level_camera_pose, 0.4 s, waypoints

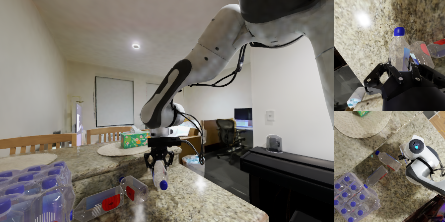R -40 277 547, 1 100 -2, -98 0 -22, 53. Camera 363, 0 -2 100, 100 2 0
R490569387501600498402500478053

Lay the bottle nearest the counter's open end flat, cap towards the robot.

R511569372500600499426500433036
